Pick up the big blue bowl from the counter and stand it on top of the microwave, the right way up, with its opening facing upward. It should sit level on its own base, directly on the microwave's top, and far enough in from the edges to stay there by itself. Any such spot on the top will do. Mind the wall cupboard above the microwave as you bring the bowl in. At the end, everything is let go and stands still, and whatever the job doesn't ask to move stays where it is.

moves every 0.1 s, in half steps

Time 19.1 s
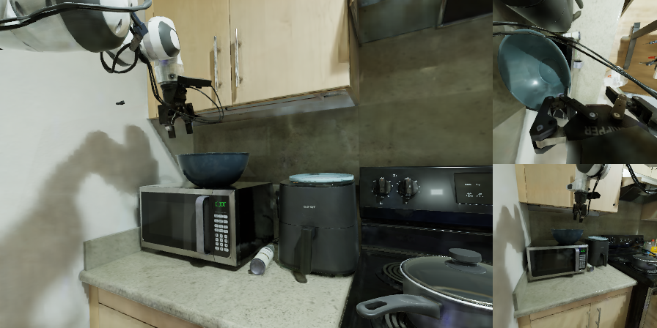C500 R448480452511597521460523412087e436451323

done
